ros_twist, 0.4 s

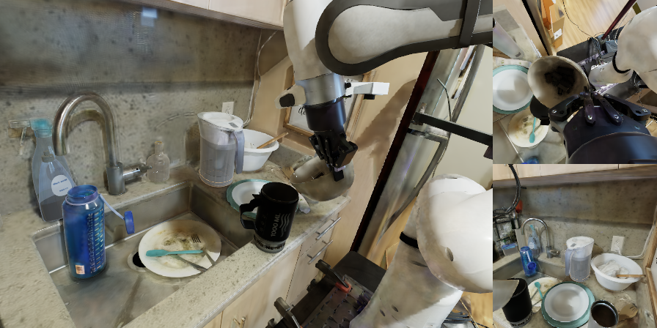R 215 -17 456, -32 -29 -90, -87 46 16, 5. Camera 30 502 687, 59 -69 -42, -71 -69 13

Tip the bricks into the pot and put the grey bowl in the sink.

twist: {linear: {x: 0.000, y: 0.000, z: -0.002}, angular: {x: 0.00, y: 0.00, z: 0.00}}
gripper: {position: 0.000}
